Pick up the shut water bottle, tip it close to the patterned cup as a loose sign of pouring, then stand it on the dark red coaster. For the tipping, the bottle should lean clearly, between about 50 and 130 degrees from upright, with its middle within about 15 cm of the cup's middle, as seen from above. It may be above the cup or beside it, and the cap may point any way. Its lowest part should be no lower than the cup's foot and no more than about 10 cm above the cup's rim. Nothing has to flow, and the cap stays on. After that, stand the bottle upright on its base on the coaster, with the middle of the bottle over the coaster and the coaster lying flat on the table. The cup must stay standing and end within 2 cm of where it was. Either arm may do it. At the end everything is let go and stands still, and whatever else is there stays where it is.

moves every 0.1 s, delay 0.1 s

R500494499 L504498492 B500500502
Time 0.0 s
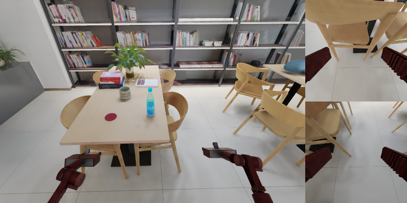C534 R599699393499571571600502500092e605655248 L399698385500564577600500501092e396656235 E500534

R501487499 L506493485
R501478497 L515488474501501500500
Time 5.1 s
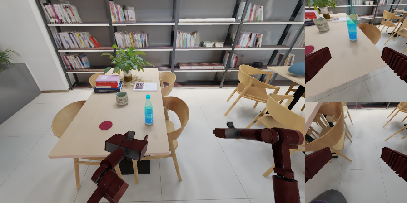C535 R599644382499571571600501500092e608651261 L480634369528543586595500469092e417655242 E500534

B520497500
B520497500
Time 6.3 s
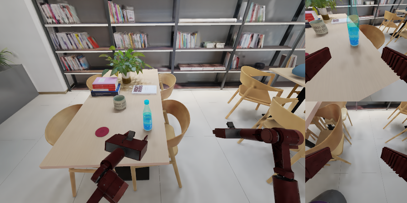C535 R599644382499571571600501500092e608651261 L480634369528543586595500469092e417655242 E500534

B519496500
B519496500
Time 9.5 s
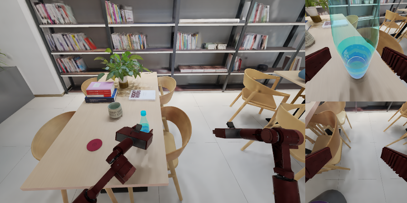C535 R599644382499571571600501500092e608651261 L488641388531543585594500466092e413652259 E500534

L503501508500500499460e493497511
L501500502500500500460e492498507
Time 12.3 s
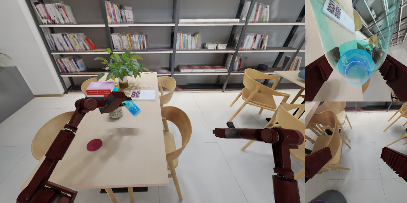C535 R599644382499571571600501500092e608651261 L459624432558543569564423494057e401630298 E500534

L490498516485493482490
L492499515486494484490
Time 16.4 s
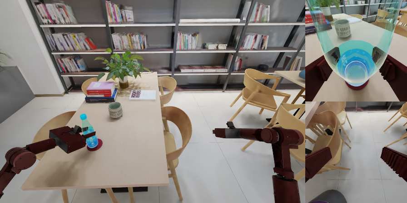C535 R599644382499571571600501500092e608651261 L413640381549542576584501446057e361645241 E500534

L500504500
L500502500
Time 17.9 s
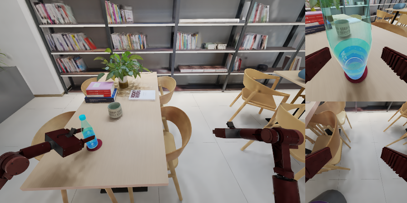C535 R599644382499571571600501500092e608651261 L409639375549542577584500446092e358644234 E500534

L475491462
L480494469
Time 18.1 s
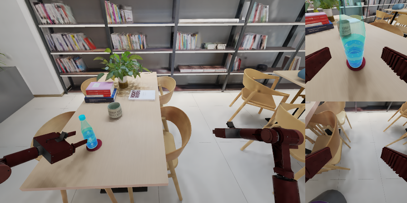C535 R599644382499571571600501500092e608651261 L403636367549542577584500446092e355642226 E500534

L489496483
L497500496
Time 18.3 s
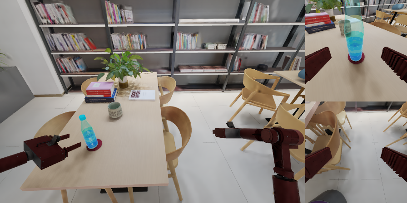C535 R599644382499571571600501500092e608651261 L400635361549542577584501446092e352640220 E500534

hold
hold
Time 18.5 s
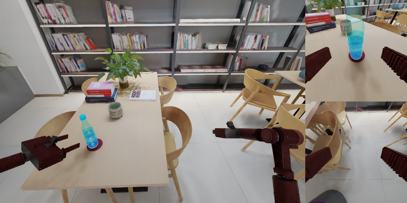C535 R599644382499571571600501500092e608651261 L399634361549542577584501446092e352639219 E500534

hold
hold
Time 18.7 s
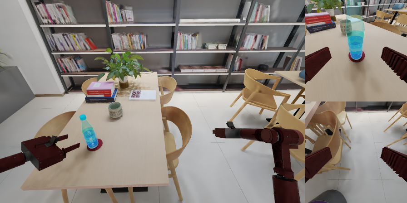C535 R599644382499571571600501500092e608651261 L399634361549542577584501446092e352639219 E500534

hold
hold
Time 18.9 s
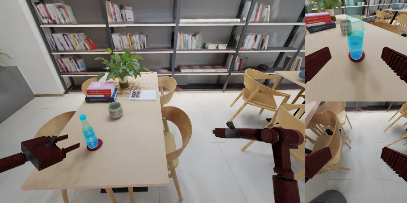C535 R599644382499571571600501500092e608651261 L399634361549542577584501446092e352639219 E500534

hold
hold
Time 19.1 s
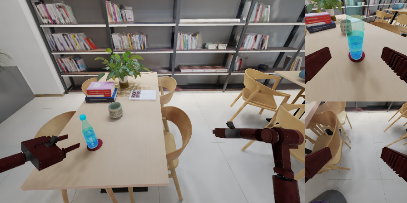C535 R599644382499571571600501500092e608651261 L399634361549542577584501446092e352639219 E500534

hold
hold
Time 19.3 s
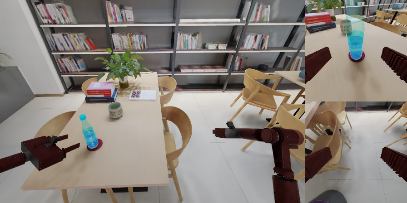C535 R599644382499571571600501500092e608651261 L399634361549542577584501446092e352639219 E500534

hold
hold
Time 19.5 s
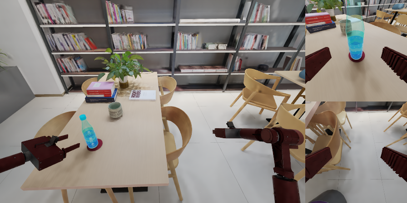C535 R599644382499571571600501500092e608651261 L399634361549542577584501446092e352639219 E500534

done
